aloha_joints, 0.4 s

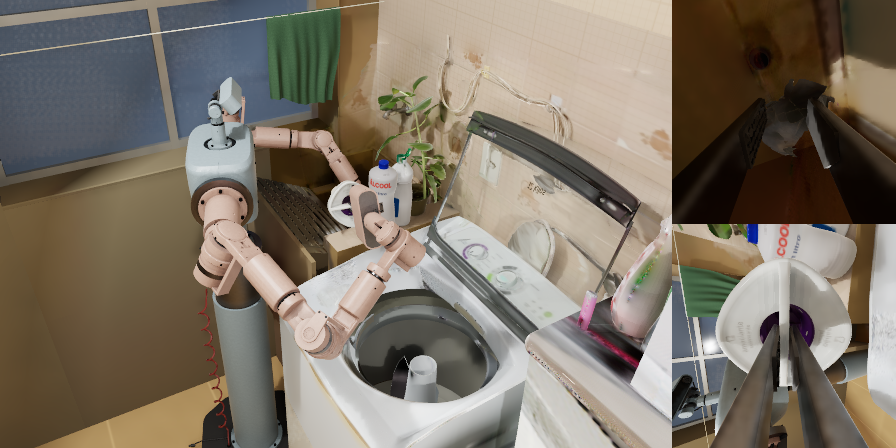R joints -27 36 57 -102 133 79 40, 355 -198 724, -8 93 -35, 13 -34 -93, 7. L joints 8 89 61 -53 -121 36 -136, 532 279 129, 10 5 -99, 99 1 10, 37. Camera 115 -1554 1603, 11 82 -56, 99 -14 0
[0.147, 1.555, 1.071, -0.930, -2.106, 0.631, -2.371, 0.45, -0.480, 0.629, 0.997, -1.779, 2.326, 1.383, 0.697, 0.09]

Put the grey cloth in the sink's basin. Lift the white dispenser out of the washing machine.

[0.354, 1.581, 0.927, -0.569, -2.213, 0.751, -2.194, 0.00, -0.480, 0.629, 0.997, -1.779, 2.327, 1.383, 0.697, 0.00]
